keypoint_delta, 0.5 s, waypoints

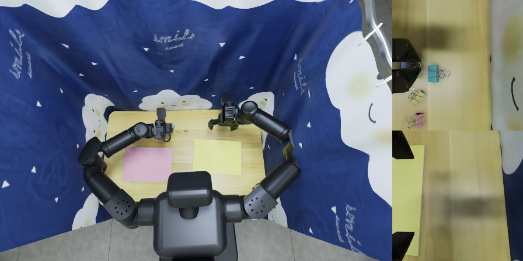R 129 1150 360, -10 99 -6, 99 10 -4, 108. L -191 1232 380, 0 98 21, 100 0 0, 10. Camera 1273, -1 96 29, 100 1 0

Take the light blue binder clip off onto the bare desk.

R500500500500500500500500501 L500509501512500500486500500
